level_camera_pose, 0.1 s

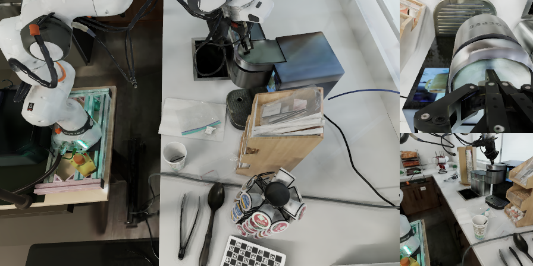R 161 653 641, 27 96 4, -19 1 98, 0. Camera 1002, 0 89 45, 100 0 0
R540663410527596504481501598000

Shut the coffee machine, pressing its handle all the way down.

R540666412522597505481500598000
